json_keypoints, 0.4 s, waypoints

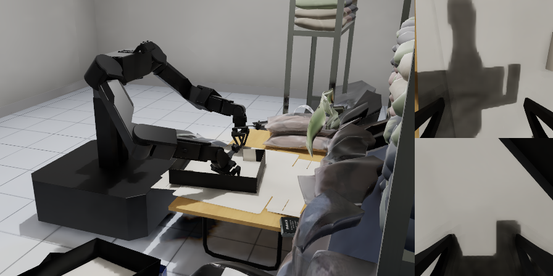R 519 -78 16, 27 50 -82, 88 -48 0, 79. L 472 243 40, 16 -20 -97, 10 -97 22, 99. Camera 1005 -1658 793, -33 88 -34, 94 35 0
{"right": {"points": [487.1, -138.9, 114.4, 475.7, -54.7, 16.1, 563.1, -102.1, 15.7]}, "left": {"points": [452.6, 267.5, 155.9, 477.6, 185.3, 53.2, 466.3, 300.6, 26.9]}}

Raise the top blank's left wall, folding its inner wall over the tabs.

{"right": {"points": [486.7, -135.1, 110.9, 473.4, -52.8, 11.1, 562.0, -99.8, 11.0]}, "left": {"points": [457.2, 278.5, 142.9, 483.6, 197.7, 39.1, 470.8, 314.4, 14.3]}}
